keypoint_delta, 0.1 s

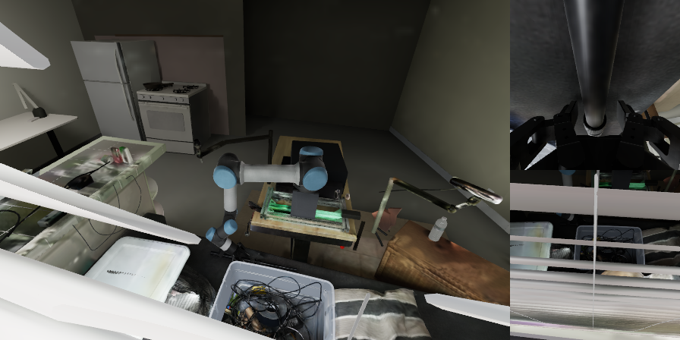R -59 1284 998, 70 71 -7, 23 -14 96, 47. Camera 990, 0 53 85, 100 0 0

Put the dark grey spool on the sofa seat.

R483436493492505494495505502
